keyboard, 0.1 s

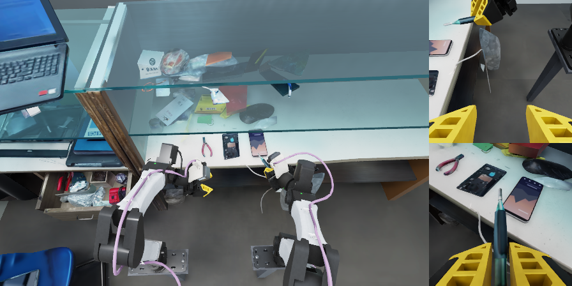R 191 865 435, -40 52 75, 84 -13 53, 13. L -42 835 366, 87 50 3, 3 0 -100, 45. Camera 956, -2 84 54, 100 3 0

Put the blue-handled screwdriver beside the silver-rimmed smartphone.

R> d9 f1 w10 e3 j1 x5
